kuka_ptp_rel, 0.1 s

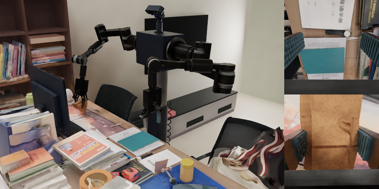R joints -17 26 -95 79 60 7, 528 -348 87, 25 12 -96, 44 -90 0, 53. L joints -4 14 -104 88 -94 58, 421 420 212, -1 0 -100, 100 5 -1, 82. Torso joints 270. Base. Head 0 49. Camera 1216 1457 863, -54 -77 -34, -82 58 0

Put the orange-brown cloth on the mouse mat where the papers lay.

R: PTP_REL {A1 -1.42, A2 -0.47, A3 0.22, A4 -0.40, A5 -1.38, A6 -0.59}
R: GRIP(47.3)
L: GRIP(84.0)
